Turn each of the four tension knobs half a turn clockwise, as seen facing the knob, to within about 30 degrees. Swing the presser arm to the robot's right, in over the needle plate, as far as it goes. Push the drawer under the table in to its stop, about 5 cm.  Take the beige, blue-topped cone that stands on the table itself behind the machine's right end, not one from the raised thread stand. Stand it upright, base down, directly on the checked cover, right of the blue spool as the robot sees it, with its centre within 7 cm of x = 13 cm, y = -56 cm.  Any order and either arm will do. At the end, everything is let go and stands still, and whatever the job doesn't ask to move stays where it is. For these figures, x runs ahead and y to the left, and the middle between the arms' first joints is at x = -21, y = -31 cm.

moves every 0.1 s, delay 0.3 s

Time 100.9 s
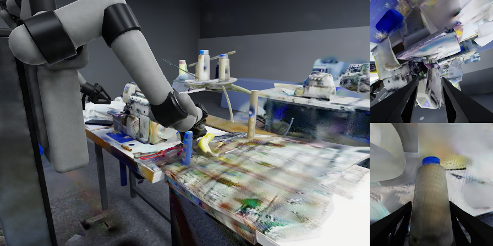C517 R504602508470572563582486555058e490538396 L406563544574557535478471593039e345466487

R500500500500500500485
R500500500500500500492
R500500500500500500492
R501493500500500500492
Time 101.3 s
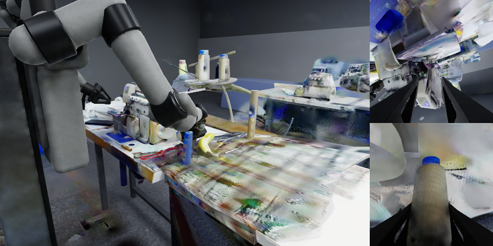C517 R504602508470572563582485555050e490538396 L406563544574557535478471593039e345466487

R501485501
R501486501
R501493501
hold
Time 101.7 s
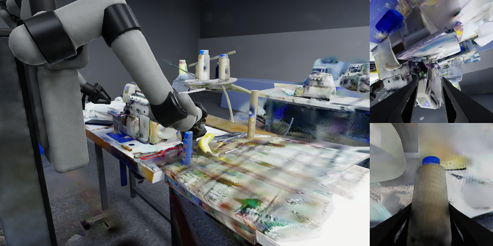C517 R504600509471572563582485555050e490538396 L406563544574557535478471593039e345466487

R499502498
R499502498
R499502498
hold
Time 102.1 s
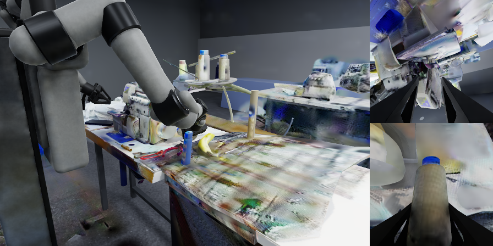C517 R504598509471572564582484555050e491537396 L406563544574557535478471593039e345466487

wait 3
R503492501503499508490
R506484502505498515490
R513480503507499517490
R510480503507499518490
R507479503508498518490
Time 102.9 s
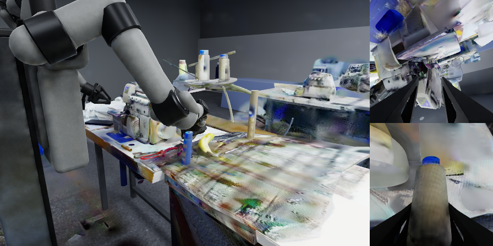C517 R505596508462566565583493556050e491537396 L406563544574557535478471593039e345466487

R508479501508498518490
R511480496508498517490
R512480493507498516490
R514480485506499514490
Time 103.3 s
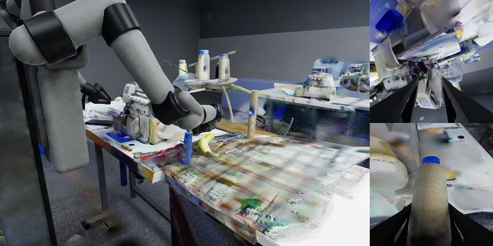C517 R510588508446548569582509557050e491537398 L406563544574557535478471593039e345466487

R516480479506500512490
R512487485504500506490
R513493479
R511493472502501500490
